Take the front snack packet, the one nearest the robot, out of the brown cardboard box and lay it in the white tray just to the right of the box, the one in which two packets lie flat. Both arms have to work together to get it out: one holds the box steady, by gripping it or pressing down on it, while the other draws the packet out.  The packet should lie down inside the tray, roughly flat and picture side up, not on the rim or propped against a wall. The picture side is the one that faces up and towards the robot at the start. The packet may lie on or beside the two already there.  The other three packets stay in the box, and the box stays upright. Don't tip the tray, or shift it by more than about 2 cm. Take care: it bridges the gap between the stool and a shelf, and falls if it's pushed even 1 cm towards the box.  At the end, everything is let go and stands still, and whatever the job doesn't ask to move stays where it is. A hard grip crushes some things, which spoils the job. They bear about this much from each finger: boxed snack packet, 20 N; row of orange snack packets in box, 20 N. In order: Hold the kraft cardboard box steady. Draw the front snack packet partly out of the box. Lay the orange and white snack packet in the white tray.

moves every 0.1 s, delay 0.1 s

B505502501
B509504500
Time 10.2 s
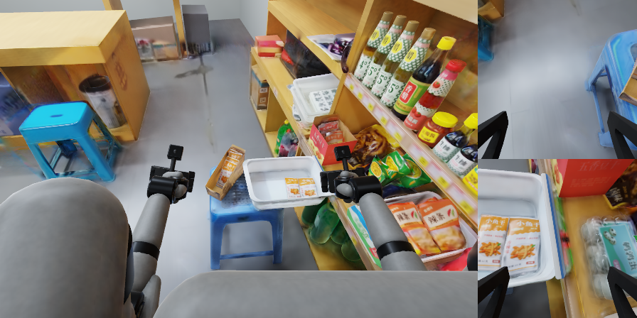C545 R586660384511568572598483501089e575604269 L444658383485566573597523499089e456604267

B514506500
B517507500
B518508500
B518508500
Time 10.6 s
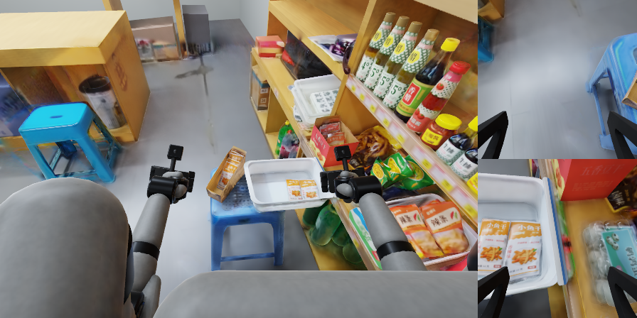C546 R583661387512568572598483500089e571605272 L442659388486566574597523498089e452605272

B518508500
B518508500
B518508500
B518508500
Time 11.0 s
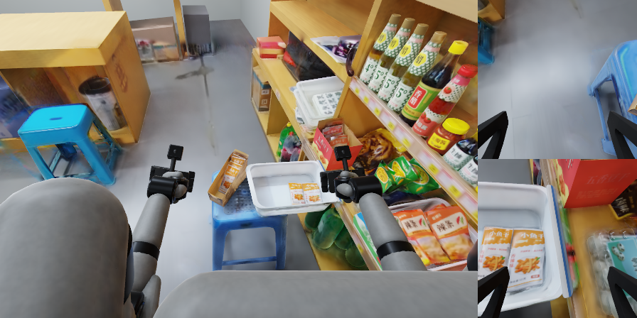C546 R582662385512568572598483500089e570607270 L440660386486566574597523498089e450606270

B517508500
B517508500
B517508500
B518508500
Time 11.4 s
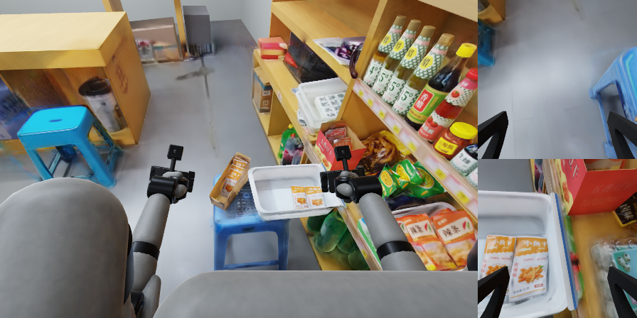C545 R591659385512568572598483500089e579603270 L449657386486566573597523498089e460603269

B518508501
B518508500
B518508500
B518508500
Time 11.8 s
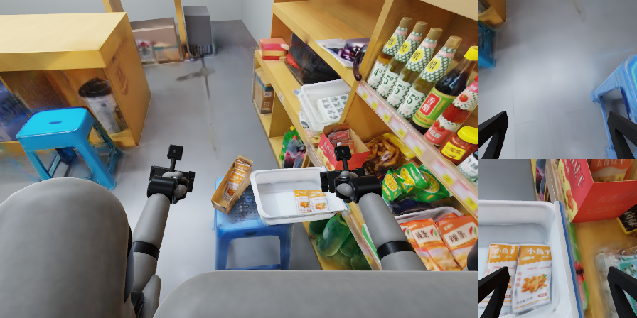C546 R583659385512568572598483500089e572603269 L442657385486566574597523498089e452603269

B518508500
B518508500
B518508500
B518508500
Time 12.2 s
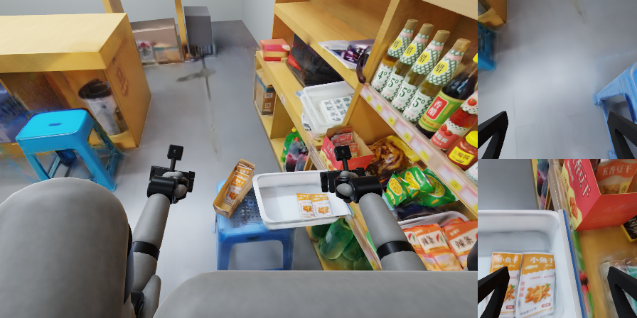C546 R584658385512568572598483500089e573602269 L442656385486566573597523498089e453602268

B518508500
B518508500
B518508500
B518508500
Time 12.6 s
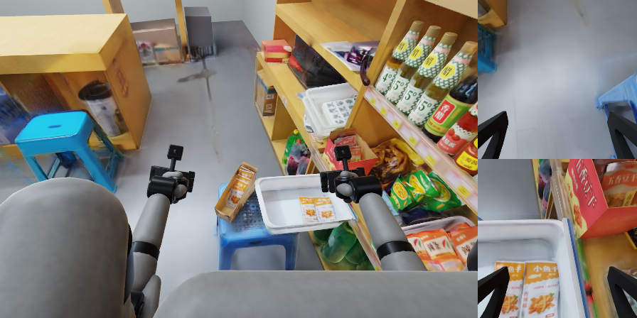C545 R585657386512568572598483501089e575602270 L444655385485566573597523499089e455601269

B518508500
B518508500
B518508500
B518508500
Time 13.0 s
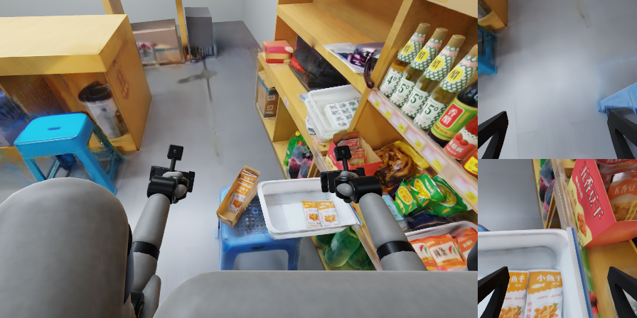C546 R586661385511568572598483501089e576605269 L445659384485566573597523499089e457605268

B518508500
B517508500
B517508500
B517508500
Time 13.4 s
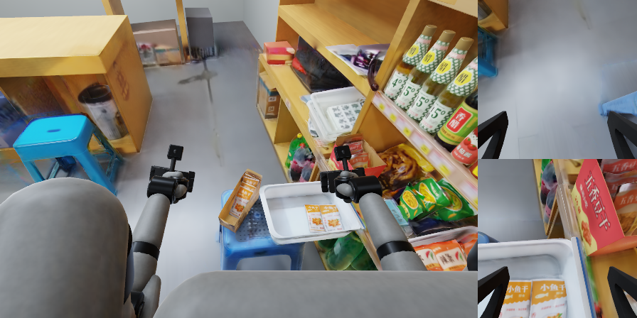C546 R586656385512568572598483501089e576600269 L445654384485566573597523499089e456600268

B518508500
B518508500
B518508500
B518508500
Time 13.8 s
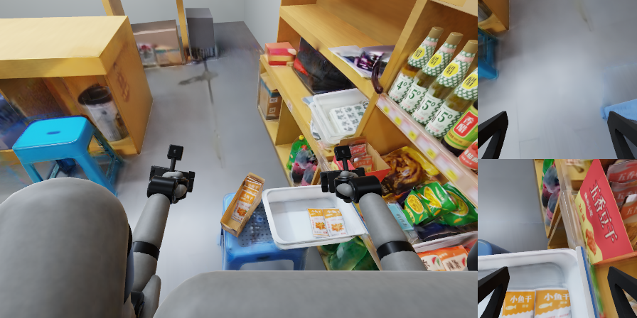C546 R584660384512568572598483499089e572604268 L443658385486566574597523498089e453604268

B518508500
B518508500
B518508500
B518508500
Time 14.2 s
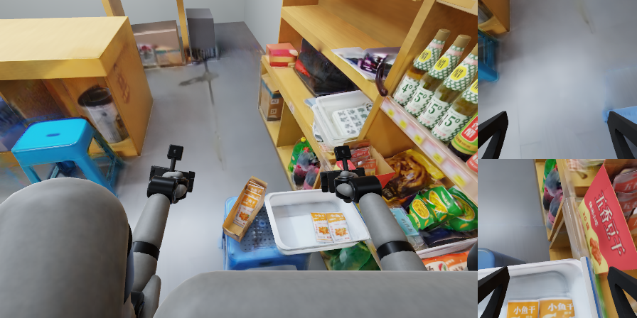C547 R580660385512568572598483500089e569605270 L439658385486566573597523498089e450604269

B518508500
B518508500
B518508500
B513506500
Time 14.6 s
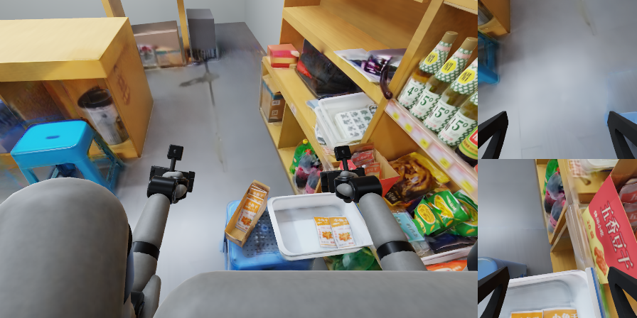C547 R580658381512568572598483500089e569603265 L439656381486566574597523498089e449602264

B509504500
hold
hold
hold
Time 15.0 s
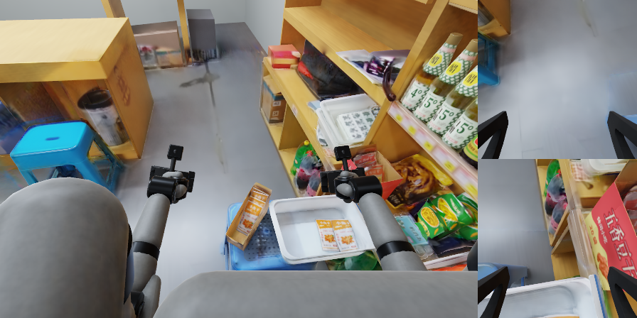C545 R585659384512568572598483501089e575604268 L443657383485566573597523499089e455603267

hold
hold
R487494496498495498460 L510502493501503498460
R473487493497490495460 L520505487502506497460
R472485494498489495460 L522508485502507496460
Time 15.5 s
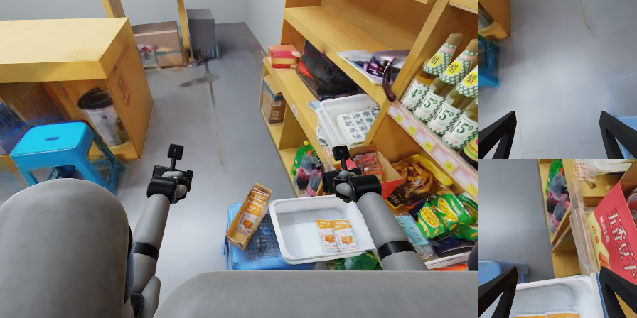C545 R579656383509570571598480508053e576603267 L446656382488564576597522496054e454604264

R476488492497490495478 L522511482501507496476
R476489489496489494494 L523506483502508496492
R474488492497489495500 L522505485502507496500
R475489493497489495500 L521508483502507496500
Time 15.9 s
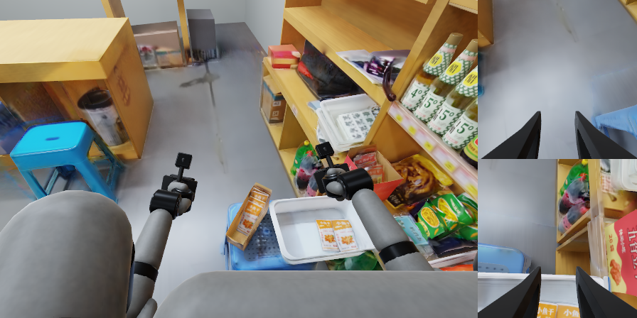C545 R568652379503573569594474523031e580602266 L455659376499563578598517488030e454606257

R473489492496488494500 L524507482503508496500
R475488495498490495500 L523507485502507496500
R475491496498490495500 L521507484501507496500
R472495493497489494500 L524504484502508495500
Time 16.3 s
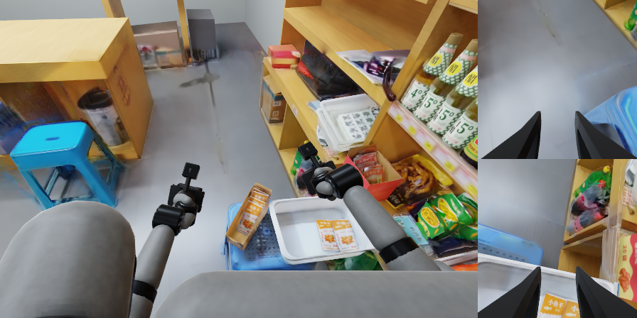C545 R558649375499576565587469538031e582600267 L463661370509560580597513479030e453607250

R471495493498490495500 L523505485502507496500
R473497495498490495500 L521507484502507496500
R471501493497489494500 L522505484502507496500
R470502493497490495500 L522506484502507496500
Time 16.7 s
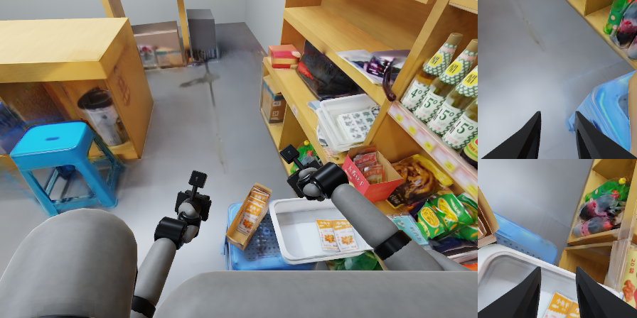C545 R543648372494578562577464553031e583598271 L471663365519556580595509471030e452607245

R472507493497491495500 L523506484502508496500
R469508493497490495500 L522506483502508497500
R468507493497490496500 L522506484502507497500e503501488
R471507494497490495500 L523505484502507496500e504501488
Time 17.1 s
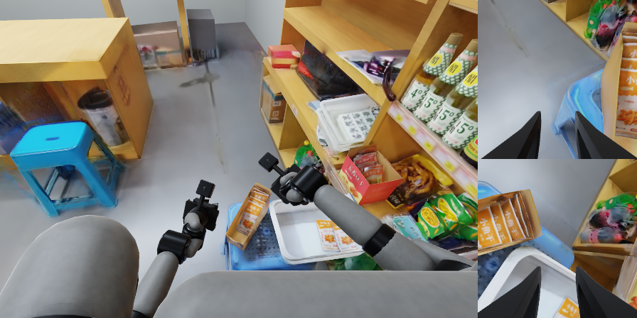C545 R531652368491581557567462564031e581595276 L480665359530553580592506462030e452607241

R471508494497490495500 L522505484502507496500
R471507494497491496500 L522504485502507496500
R482502498499495497500 L513504490501504498500
R487502499499496497500 L510505491501504499500
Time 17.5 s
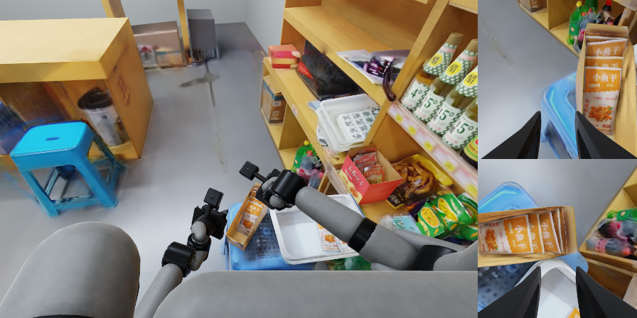C545 R520655365489584553556461573031e577593280 L487665355538548579589502455030e453607238

R487504497498496497500 L511505491501504499500
R485504496498495498500 L511506489500504499500
R487502498499496498500 L509505490500503499500
R491502499499497498500 L507504492500503499500
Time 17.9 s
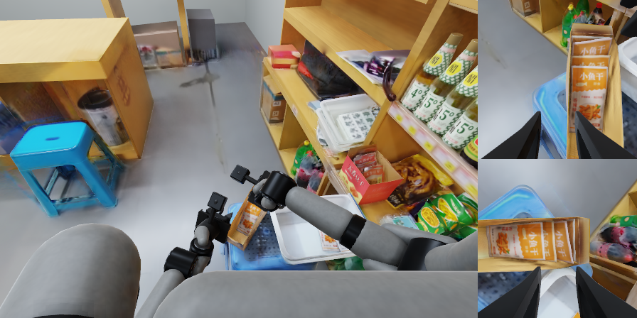C545 R516656364489585551551461577031e574593283 L491666352542546578588502452030e453607237

R491502498499497499500 L507505493500503499500
R493502499 L506505494
R494502499499498499500 L507505493500503499500
R493502498499497499500 L507503494500503499500
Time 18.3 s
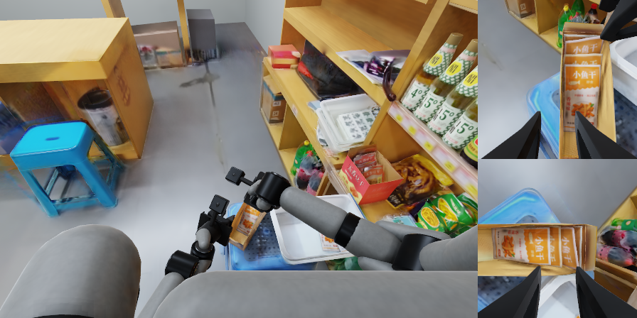C545 R513657363489586550548461579031e573592284 L493666351544545578587501450030e453607236

R493501499 L505504494
R497500500 L504503495
L503503496
L502502497
